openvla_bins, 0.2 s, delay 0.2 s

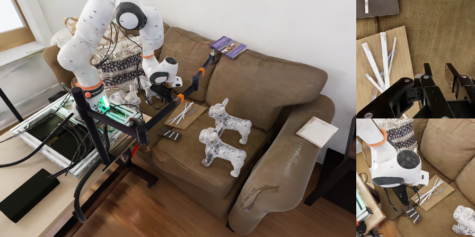R -92 -112 1441, -16 60 78, -80 -55 25, 25. Camera 1138, 0 -70 -71

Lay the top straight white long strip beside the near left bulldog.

133 129 131 126 131 125 69
